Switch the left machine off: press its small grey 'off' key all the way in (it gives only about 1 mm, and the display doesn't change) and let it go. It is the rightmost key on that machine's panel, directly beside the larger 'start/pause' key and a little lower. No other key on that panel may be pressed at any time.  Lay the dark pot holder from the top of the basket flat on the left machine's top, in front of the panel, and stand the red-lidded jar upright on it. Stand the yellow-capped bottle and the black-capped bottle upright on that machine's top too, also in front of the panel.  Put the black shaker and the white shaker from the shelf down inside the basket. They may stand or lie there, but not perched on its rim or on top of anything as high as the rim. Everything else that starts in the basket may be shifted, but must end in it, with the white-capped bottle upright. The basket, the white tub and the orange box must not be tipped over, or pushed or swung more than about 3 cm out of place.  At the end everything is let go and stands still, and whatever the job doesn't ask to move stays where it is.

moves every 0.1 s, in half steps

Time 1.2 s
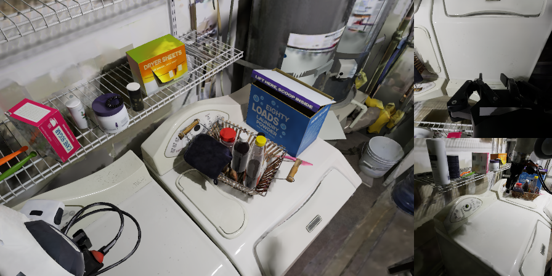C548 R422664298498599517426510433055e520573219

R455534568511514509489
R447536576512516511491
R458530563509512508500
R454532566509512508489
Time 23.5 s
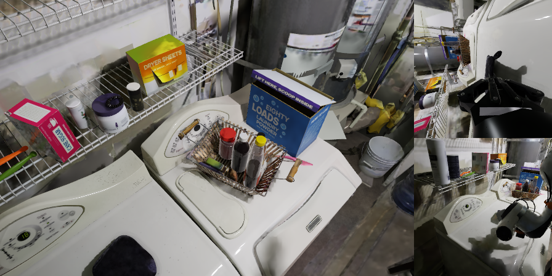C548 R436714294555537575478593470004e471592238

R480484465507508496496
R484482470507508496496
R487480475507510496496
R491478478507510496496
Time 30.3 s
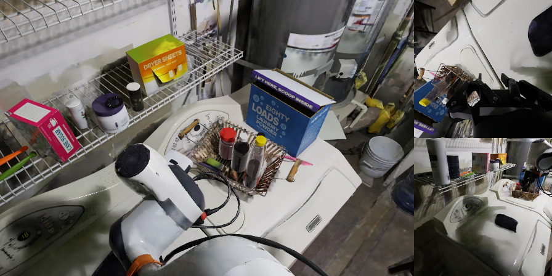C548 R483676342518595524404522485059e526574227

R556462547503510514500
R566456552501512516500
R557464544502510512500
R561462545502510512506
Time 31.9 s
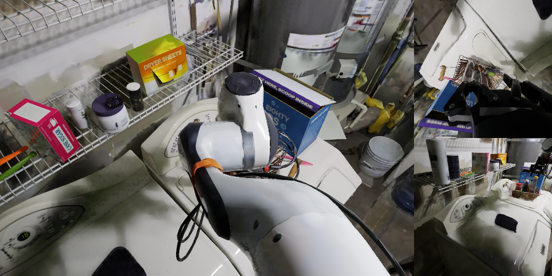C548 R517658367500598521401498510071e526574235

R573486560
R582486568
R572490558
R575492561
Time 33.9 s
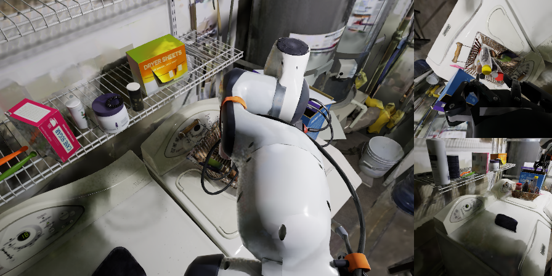C548 R543655392500598520401498510071e518583261

R528500508
R527498506
R527498504
R524498503
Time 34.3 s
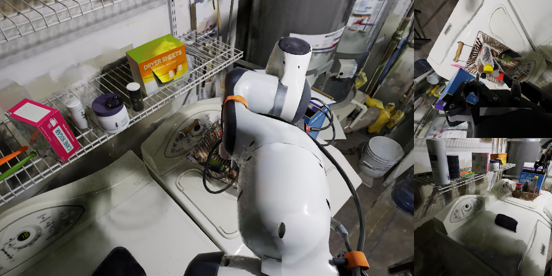C548 R545655392501598520401498510071e518583261

R516500503
R507500502
hold
hold
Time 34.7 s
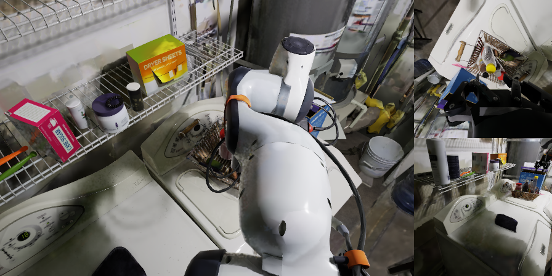C548 R546655393501598520401499510071e518583262

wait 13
R494524502
R493548504
R492570507
R493586511
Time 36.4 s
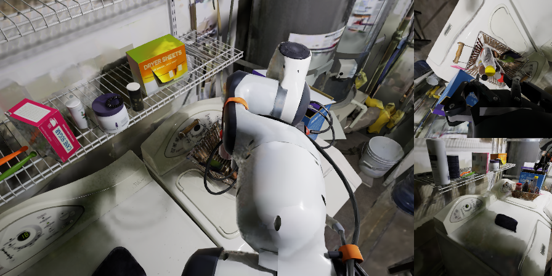C548 R545660393500598519401498510071e518584263

R496578514
R500566513
R502544512506498498500
R503530509506498498500
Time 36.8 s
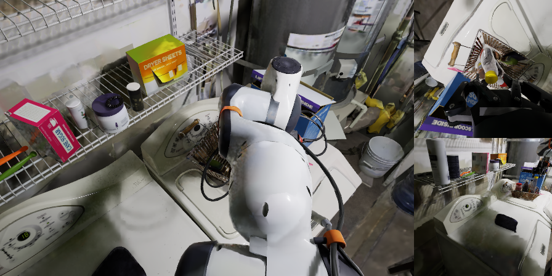C548 R544669394501598518401499510071e516586266

R504516507506498498500
R504510505
R504508505506500500460
R504508505504500501460
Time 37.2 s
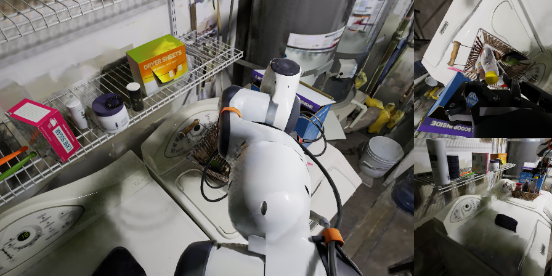C548 R544670395501598519401500510063e516586266

R503508503504500501460
R503508501504498499460
R503504501502498499460
R501502497502500499461
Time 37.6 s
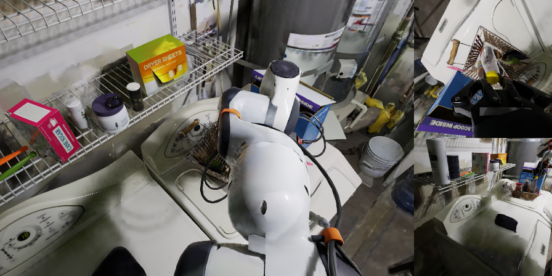C548 R544670395502598520400500510037e516586266

R503504495500500500464
R503504495500500500464
R503504497500500500464
R501504497
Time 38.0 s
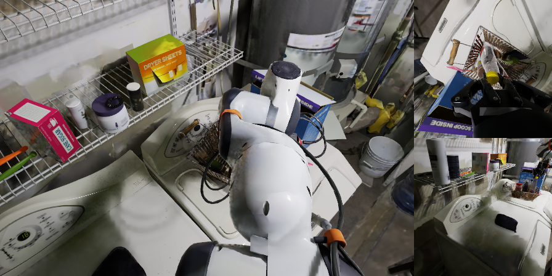C548 R545670395501598521400499510037e517586266

R501504497
R501504497
R501504497
R501470497
R501436497
R501392497
R502346499
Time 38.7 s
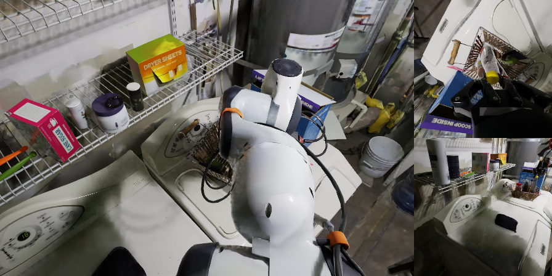C548 R544667395501598521400499509036e517585265

R503358501
R489350493
R476350485
R451376474
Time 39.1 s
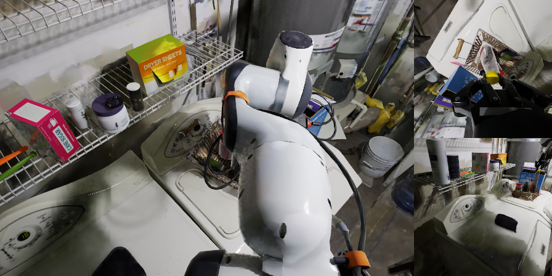C548 R543649394500598521400498507036e518583261

R430400466
R414424457500506500490
R408446451
R410462444
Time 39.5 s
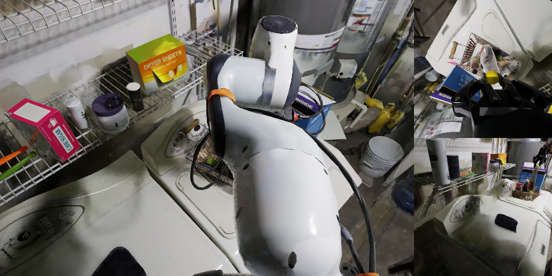C548 R531642390500598521400498508036e518580256

R412468439
R440470453
R441470454
R439470455504506499490
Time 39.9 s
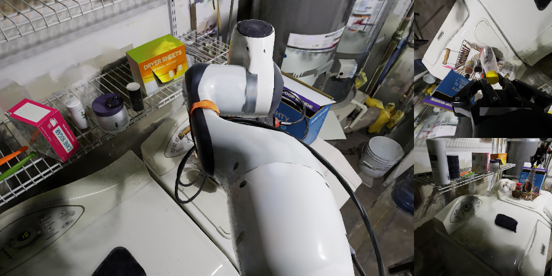C548 R519642383500598519400498507036e519578249

R427472452504506499490
R443470462504506501490
R441470461504506501490
R441472461506506500490
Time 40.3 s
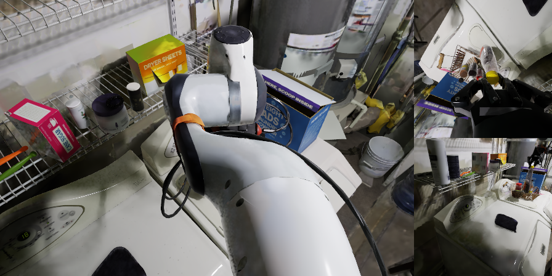C548 R509642377500598519400498507036e519576244

R431474458506506500490
R446474465506506500490
R444476464504506501490
R441476463504506501490
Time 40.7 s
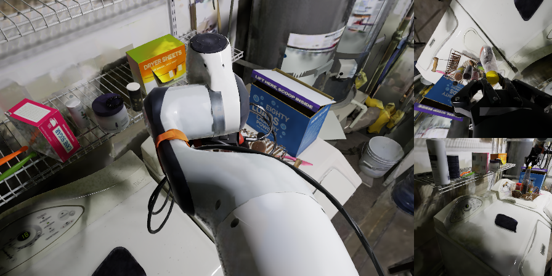C548 R499643372500598519400498507036e520575240

R432478459506506500490
R448476471506506500490
R445478468506508500490
R444478466504508501490
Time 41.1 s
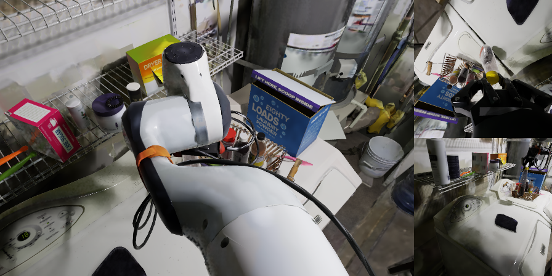C548 R488644366500598519400498507036e521575237

R435480463504508501490
R451478472506506500490
R448480471507506502490
R444482470507508502490
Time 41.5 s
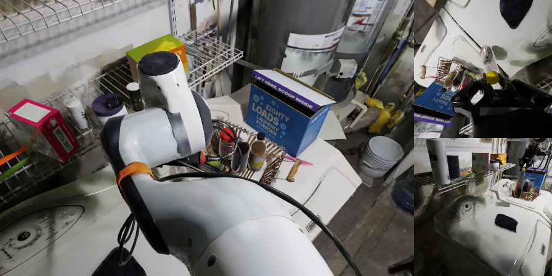C548 R478646361499598519400498506036e520574235

R434484465505508503490
R451480472504508501490
R447480473506508500490
R444480472506508500490
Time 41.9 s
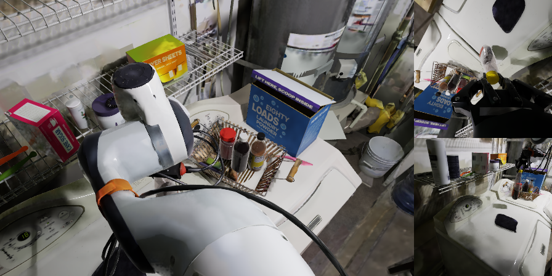C548 R468648356499598519400498507036e520574234

R434482467506508500490
R449480475504506501490
R448480475505506503490
R443480475505508503490
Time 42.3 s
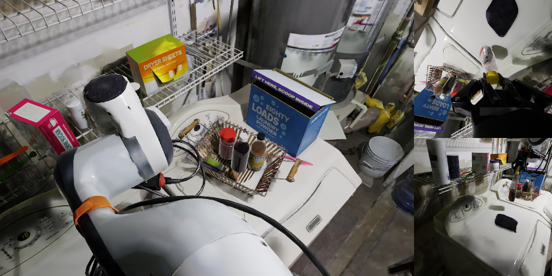C548 R458650350499598519400498507036e519574233

R433482470507508502490
R449480479506508500490
R444482478506508500490
R442484477504508501490
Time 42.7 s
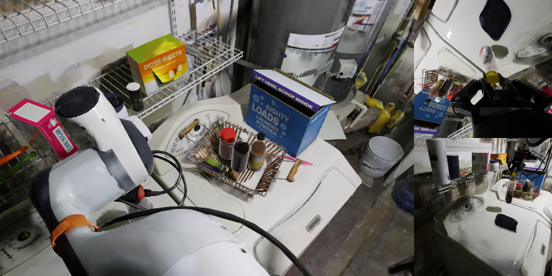C548 R449651344499598520400498507036e518574232

R430486475505508503490
R445484487505506503490
R441486486504506501490
R436488485504508501490
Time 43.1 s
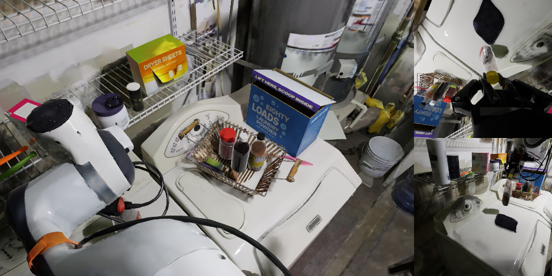C548 R439653338498598520400497506036e516574232

R424490481504508501490
R438486491506508500490
R434484490506508500490
R430482492504508501490
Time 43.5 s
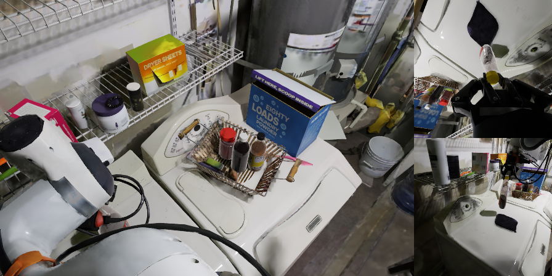C548 R430655332499598520400497506036e514574233

R418482487504508501490
R434478497504508501490
R429480496504508501490
R425482496504508501490
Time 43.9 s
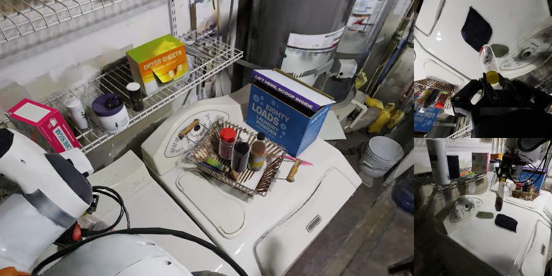C548 R420657327498598520400497506036e510575234

R415484490504508501490
R430480498504508501490
R427480495504508501490
R422480494504508501490
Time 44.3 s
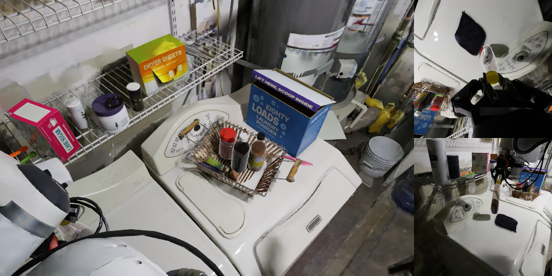C548 R410659322498598520400497506036e506576236

R417482490504508501490
R429480496504508501490
R436482498504510501490
R444482504504510501490
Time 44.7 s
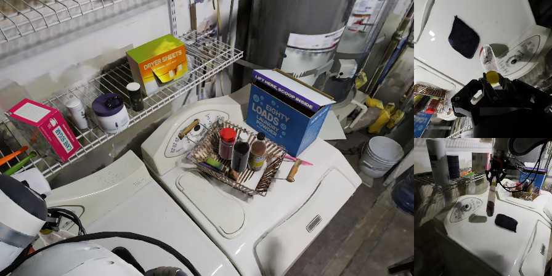C548 R401661318497598521400496506036e502577238

R449480506504510499490
R454480507504508499490
R461478509504508499490
R468476511504508499490
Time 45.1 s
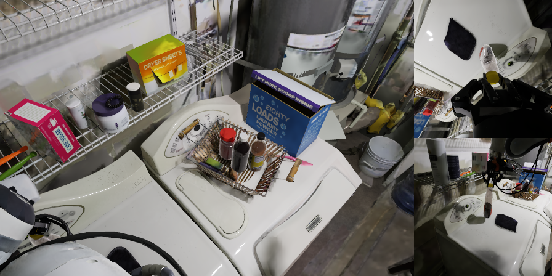C548 R396662316497598521400496506036e499578239

R470476512504508499490
R472474511504508499490
R472474509504508499490
R473476509504510499490
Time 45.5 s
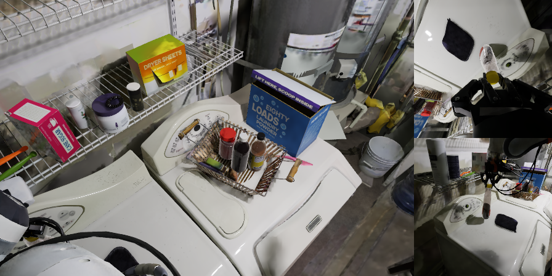C548 R393663315497598521400496506036e498579240

R478474511504510499490
R484472514504508499490
R487470517504508499490
R489470518504508499490
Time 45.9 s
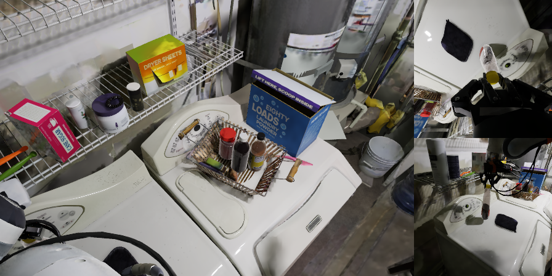C548 R392664314497598521400496506036e497579240

R489470518504508499490
R491470518504508499490
R490472516504508499490
R492478513504506499490
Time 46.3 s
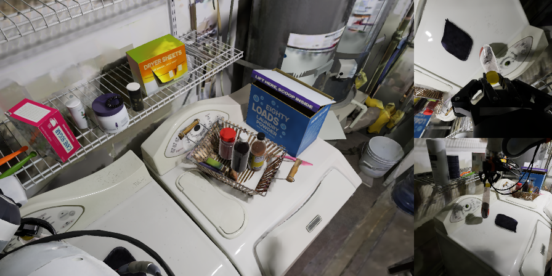C548 R391661315498597522400496509036e496579241

R495484510
R497492505
hold
hold
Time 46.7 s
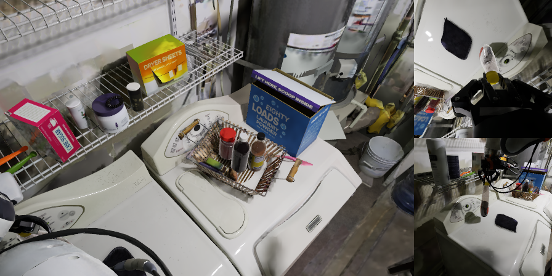C548 R390660316499597523401496510036e495580241

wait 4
R491528492
R479554486
R479554486
R482554489
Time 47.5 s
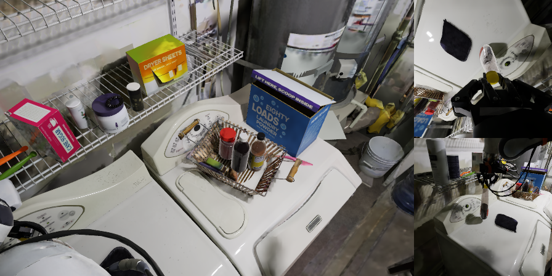C548 R389665315500597523401498510036e493581242

R488544496
R494534500
R498526501
R500520500
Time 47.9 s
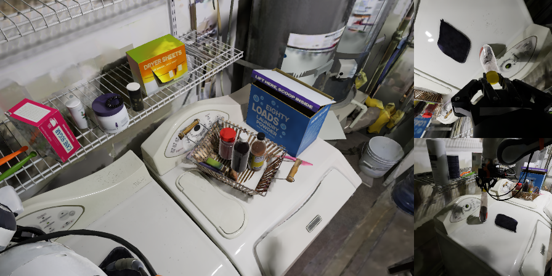C548 R388670315501597522401498510036e491582243

R500518500
R500514500
R500510500
R500508500500498506536
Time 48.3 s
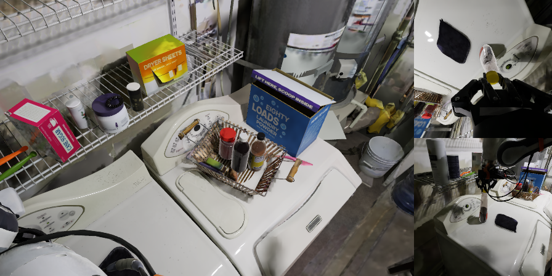C548 R387671314501597523401498510036e491582243

R500506500500498506536
R503504501499498504536
R508504497499500503528
R511508494498500501519
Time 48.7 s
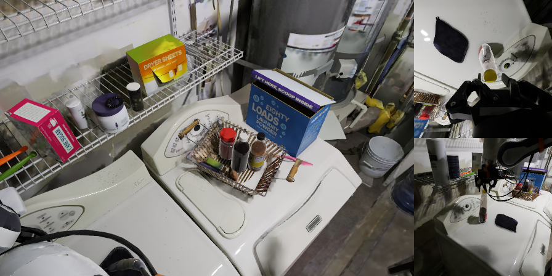C548 R387671315498597524401496510067e491582243

R508508493497500499510
R506506494
R501504496
R499502496
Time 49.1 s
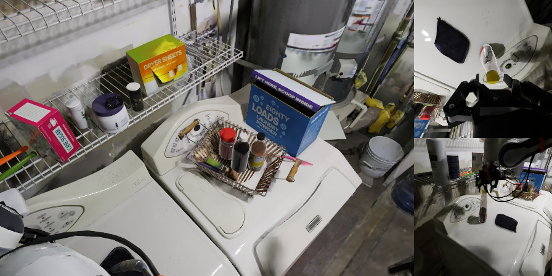C548 R388672315499597523401496510072e492581243

R499500496
hold
hold
hold
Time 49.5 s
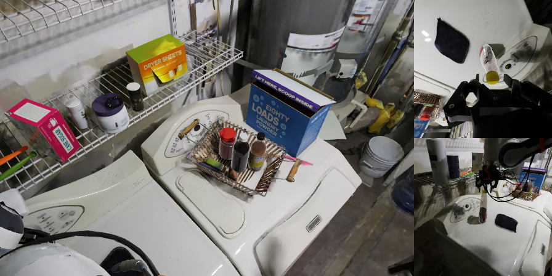C548 R388672315498597523401496510072e492581243

R499466496
R499434496
R524406509500494500500
R547392522499490498500
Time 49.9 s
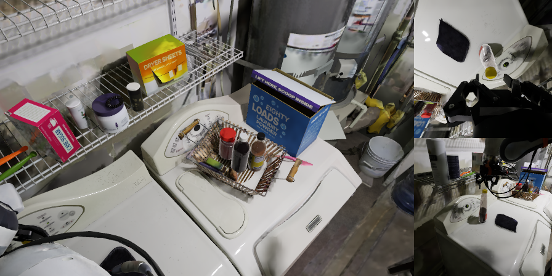C548 R389664315497597523401495509072e494580241

R571424535501488497500
R584458544501488496500
R589492546501486496500
R567510530499490496500
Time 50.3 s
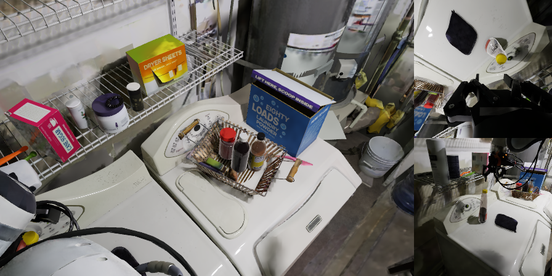C548 R400656321497597524400496503072e501577239

R565512531499488498500
R566510535500488500500
R577508542503486501500
R561504532503488501500
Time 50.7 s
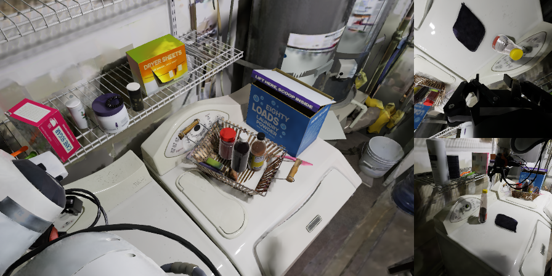C548 R410657327497597523400497498072e505576237

R564504534503488501500
R566504533503486501500
R575506541503486501500
R559504533501488502500
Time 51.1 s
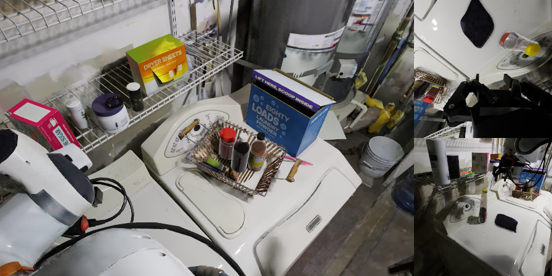C548 R420658333495597524400497492072e510575235

R562504534501488502500
R564504535503486501500
R573506543503486503500
R556504534503488501500
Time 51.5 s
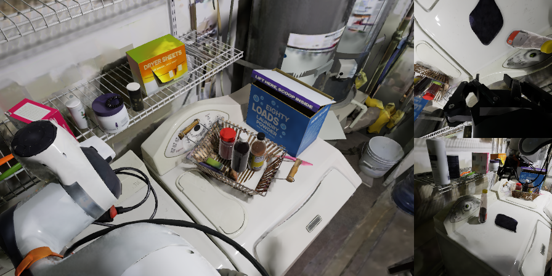C548 R430659338494597524401497487072e513574234

R560504535503488501500
R563504536503486501500
R571504544503484501500
R556502534503488501500
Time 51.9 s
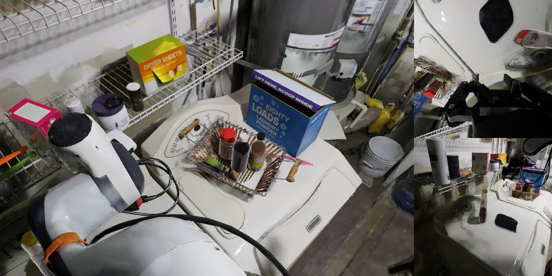C548 R440660344493597523402497481072e516574234

R558502535503488501495
R561504539503486501495
R572504546503486501500
R556504536503488501500
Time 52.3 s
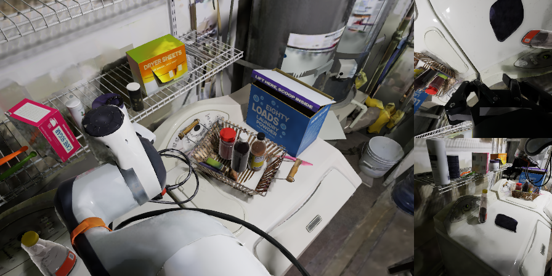C548 R450661349491597523403497476067e518574233

R559502537503488501500
R559502539503486501500
R570504546504486501500
R555502539504488501500
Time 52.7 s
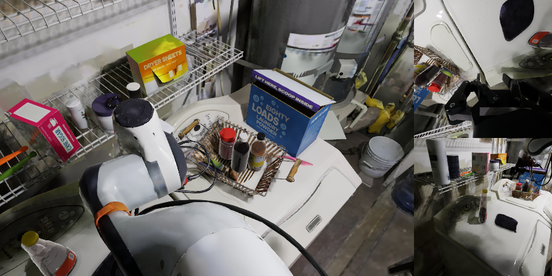C548 R460661355490597523404497471067e519574234

R558504540504488501500
R561504543503486501500
R571506550503486501500
R554504543504488501500
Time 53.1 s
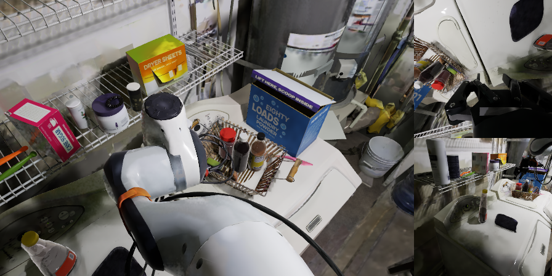C548 R470662359487596523406496465067e521574235

R556506549504488499500
R558508553504486499500
R568510560504486499500
R554508556503490497500
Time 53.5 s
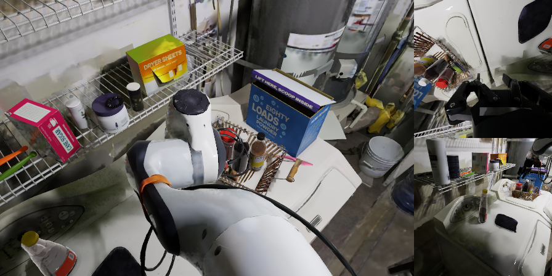C548 R480663363485596523408495460067e522574236

R556506561503488497500
R557504565503486497500
R570506572503486497500
R556504561503490497500
